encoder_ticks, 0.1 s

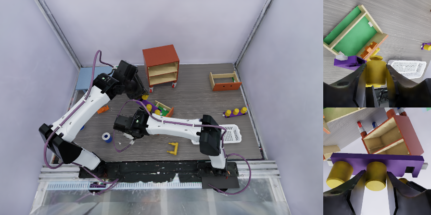R joints 74 112 100 -64 46 -75, 245 49 212, 73 -2 -68, 41 81 42, 29. L joints -36 87 93 -57 -6 -59, 302 65 268, 56 -29 -78, 26 -83 50, 29. Camera -164 -24 929, 51 0 -86, -1 -100 -1
2892,3321,3189,1317,2567,1198,29,1633,3042,3106,1399,1983,1377,29

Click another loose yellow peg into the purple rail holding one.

2892,3321,3189,1317,2567,1198,0,1637,3036,3099,1397,1988,1383,0
